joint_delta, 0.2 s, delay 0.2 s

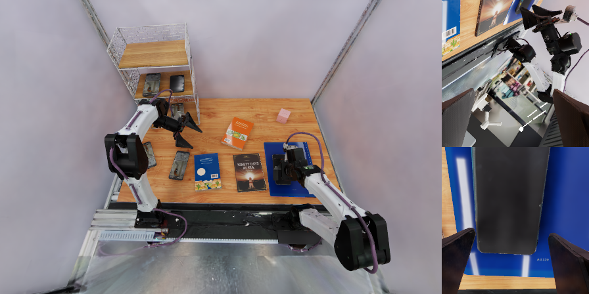R joints 11 59 28 -32 7 9, 209 -291 47, 48 -4 -88, -1 -100 4, 83. L joints -2 110 94 -78 57 -23, 318 143 210, -7 -84 -54, 42 -52 74, 84. Camera -114 11 864, 51 2 -86, 2 -100 -1

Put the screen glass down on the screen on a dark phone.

R616533644364592525501
